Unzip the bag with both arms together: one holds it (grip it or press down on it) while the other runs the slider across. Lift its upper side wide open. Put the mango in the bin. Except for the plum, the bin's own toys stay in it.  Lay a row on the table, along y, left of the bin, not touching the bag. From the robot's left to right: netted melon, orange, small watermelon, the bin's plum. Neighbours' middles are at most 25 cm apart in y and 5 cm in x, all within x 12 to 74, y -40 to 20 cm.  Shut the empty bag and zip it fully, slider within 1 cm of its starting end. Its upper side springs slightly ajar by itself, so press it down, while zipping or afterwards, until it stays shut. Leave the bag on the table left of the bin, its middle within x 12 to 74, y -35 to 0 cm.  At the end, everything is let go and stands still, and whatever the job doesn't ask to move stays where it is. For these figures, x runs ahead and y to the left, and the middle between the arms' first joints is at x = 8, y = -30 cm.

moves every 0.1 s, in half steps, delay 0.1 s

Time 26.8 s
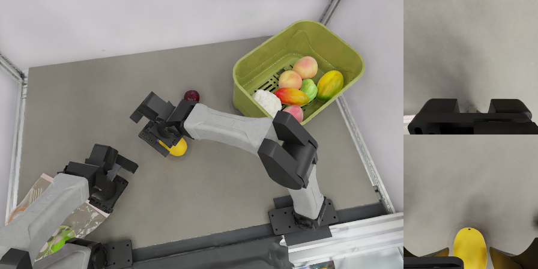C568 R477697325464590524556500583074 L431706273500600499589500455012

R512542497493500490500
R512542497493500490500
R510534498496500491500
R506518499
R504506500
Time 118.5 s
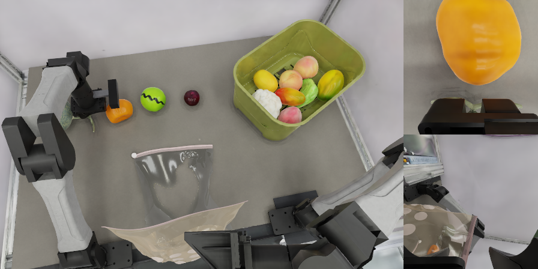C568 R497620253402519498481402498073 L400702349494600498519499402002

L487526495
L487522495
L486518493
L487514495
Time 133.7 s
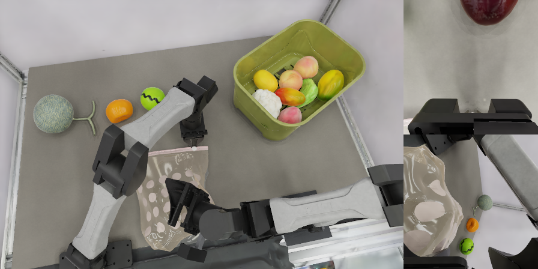C568 R483669285416543533459410514071 L496705325498600499599502514012

R499540487493492488500 L547504492
R499540487493492488500 L542504492
R499540487493492488500 L540504491
R499540487493492488500 L540504491
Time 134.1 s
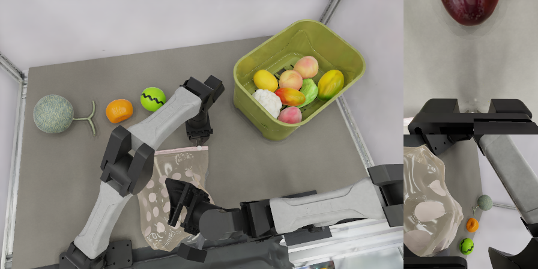C568 R483669285416543533459410514071 L499705325498600500599502514012

R499540487493492488500 L540504491
R499540487493492488500 L538504492
R499540487493492488500 L531504491
R499542487493492488500 L526504489
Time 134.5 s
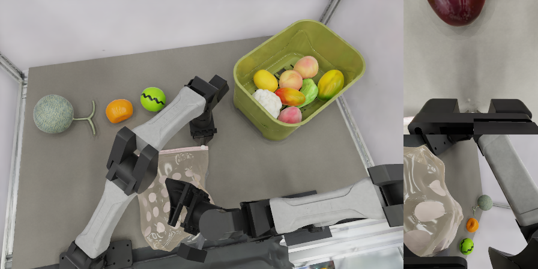C568 R483669285416543533459410514071 L502705326498600500599502514012

R499540487493492488500 L523504488
R499540487493492488500 L521506488
R499540487493492488500 L521506488
R499540487493492488500 L521506488
R499540487493492488500 L521506488
R499540487493492488500 L515504489
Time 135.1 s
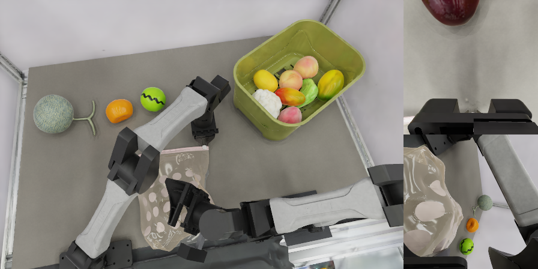C568 R483669285416543533459410514071 L503705326499600500599501514012

R499540487493492488500 L509504492
R499540487493492488500 L504504494
R499540487493492488500 L504502494
R499540487493492488500 L502502495
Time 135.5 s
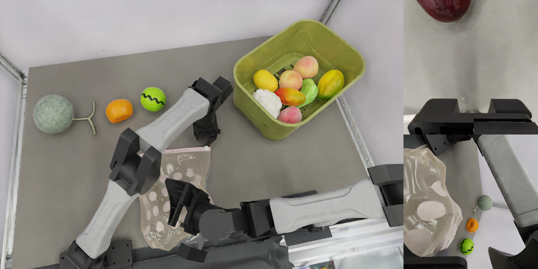C568 R483669285416543533459410514071 L505706325499600500599501514012

R499540487493492488500 L502502495
R500540489493494490500 L500502496
R500540489493494488500
R500542489494494487500
R492522492493494490500 L499496507500500500524
R484506498493494490500 L496494517500500500524
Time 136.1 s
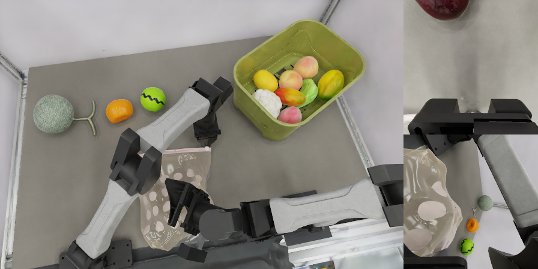C568 R483670285416543533459410514071 L505706325500600499599500514013

R480472504493494490500 L494472527500500500522
R481472502493494494500 L490478526
R483472501495494502500 L489492533510502502500
R484472503496496506500 L480506529509502505500
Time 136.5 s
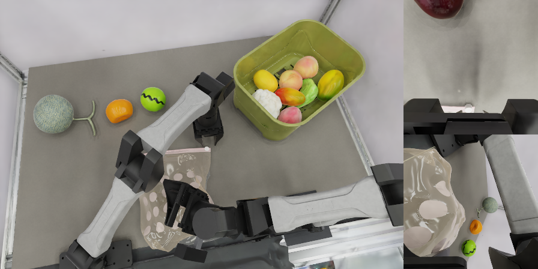C568 R483670284419551530451414514071 L507701324502600496599499515037

R486472502497498508500 L476512526508502508500
R486472502497498508500 L476512526508502508500
R486472502497498508500 L476512526508502508500
R486472502499498507500 L477508523508502508500
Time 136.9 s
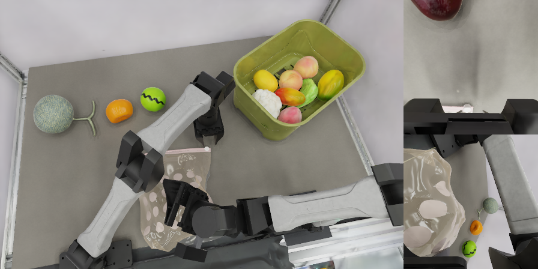C568 R482670284419551529451414514072 L508701325502600496599498515036

R487474501499500507500 L480504520507502506500
R490476502501500506500 L486500517506500504500
R495484504 L490500513
R500492504 L495500509
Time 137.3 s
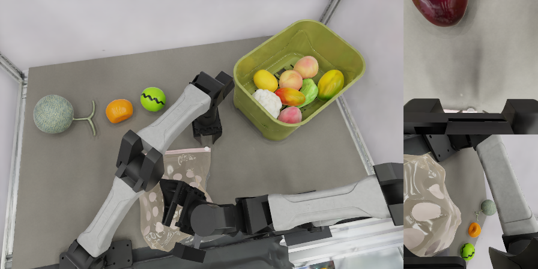C568 R481668284418550527452413515072 L505702326499600498599501513036

R501494502
R501494502
R501494502
R501494502
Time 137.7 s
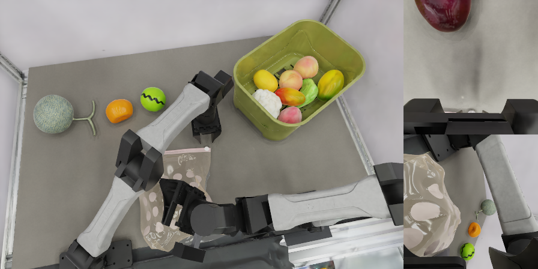C568 R481668284418550527453413515072 L505702327499600499599501513036

R501494502
R501494502
R501494502
R501496502
R501496502
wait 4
L500496500
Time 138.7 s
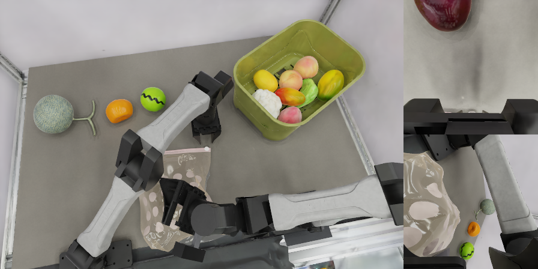C568 R481667284418549528453413515072 L505703327499600499599501513036

R520488500 L500496500
R539474500 L500496500
R570458500 L500494500
R587454499500502500500 L501494502
R598456499 L501492502
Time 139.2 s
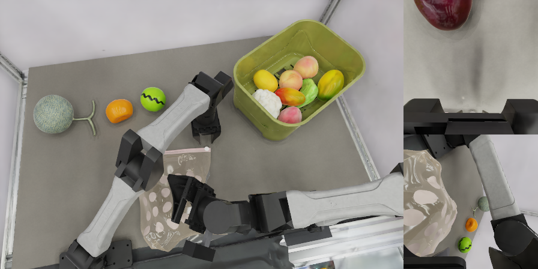C568 R490658286417548529455412515072 L505703327499600498599502513036

R600462498 L501494502
R596464495 L501494502
R593458494497502499500 L503494501
R556468493 L503494501
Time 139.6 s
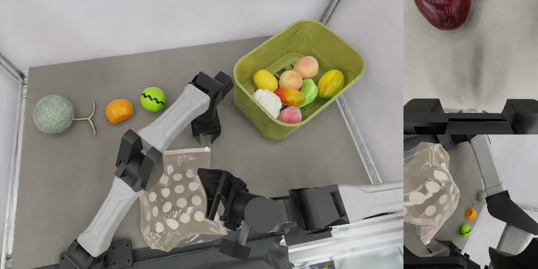C568 R506651286418549530453413513072 L505703327499600498599502513036

R519480494495504504500 L501494502
R500504496 L501494502
R499518492495500493500 L503494501
R499518492495500493500 L501494502
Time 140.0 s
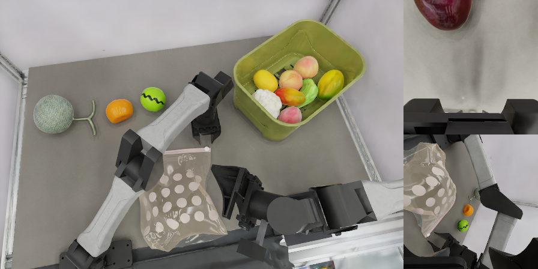C568 R511645287417546531456411514072 L505703327499600498599502513036

R496516491496500495500 L501494502
R496512491 L501494502
R498508496 L503494501
R500506500 L501496502
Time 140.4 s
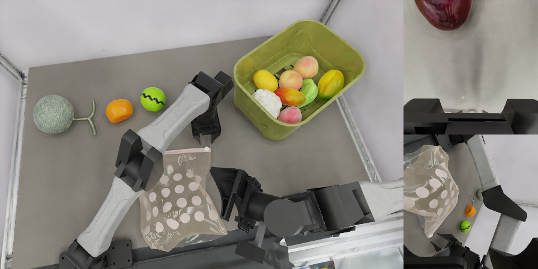C568 R511647285417548530455412516072 L505703327499600498599501513036

R500504500
R500504500
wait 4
L484478494
L465460485
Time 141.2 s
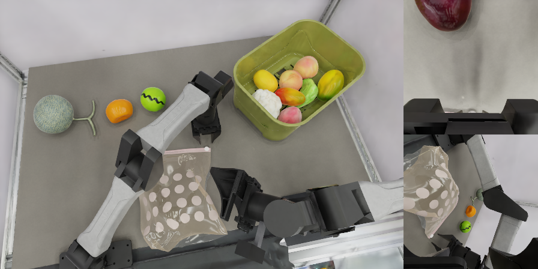C568 R511647285418548530455412516072 L505702327499600499599501513036

L438434473
L421422465
L410420459
L409424457495504502500
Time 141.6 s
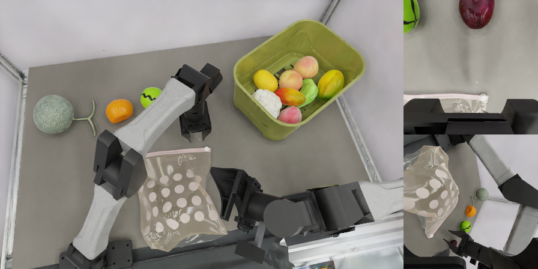C568 R511647285418548530455412516072 L494686323501600502599499516036

L409428453493506503500
L408432451493506503500
L438464464493508503500
L469494479493508503500
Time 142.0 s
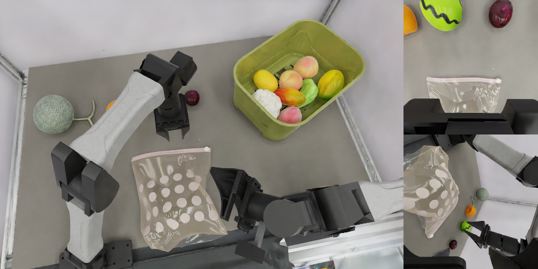C568 R511647285418548530455412516072 L481672318502600503599498517036

L492522486489508505500
L495534485488506507500
L496534486487504506500
L496532486488504507500
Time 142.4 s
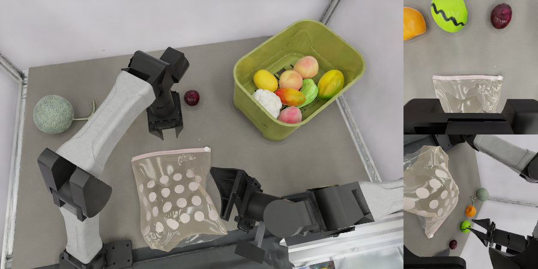C568 R511647285418548530455412516072 L479669317502600503599498515036

L500526489489504505500
L502524495491502504500
L502522495493502503500
L501516497495500502500
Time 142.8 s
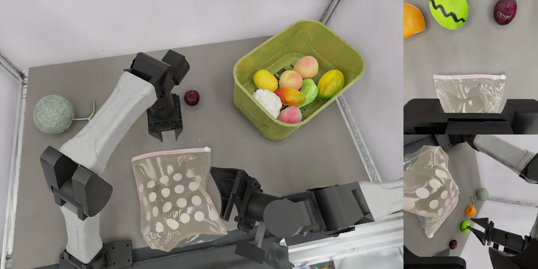C568 R511647285418548530455412516072 L478671316501600501599499514036

L502506499
hold
hold
hold
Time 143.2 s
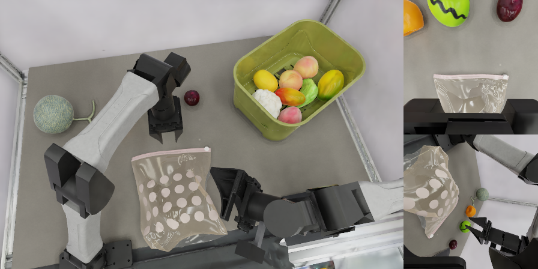C568 R511647285418548530455412516072 L478673316499600499599501514036

hold
hold
hold
hold
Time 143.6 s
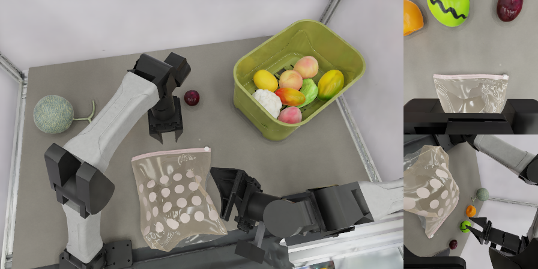C568 R511647285418548530455412516072 L478673316499600499599501514036

hold
hold
hold
hold
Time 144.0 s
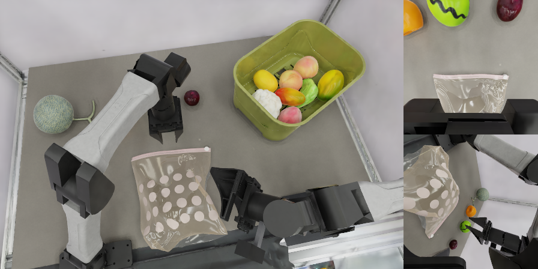C568 R511647285418548530455412516072 L478673316500600499599501514036

hold
hold
hold
hold
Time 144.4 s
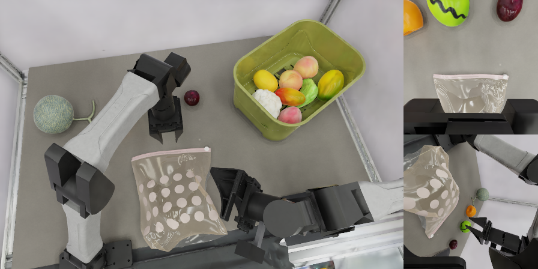C568 R511647285418548530455412516072 L478673316500600499599501514036

done
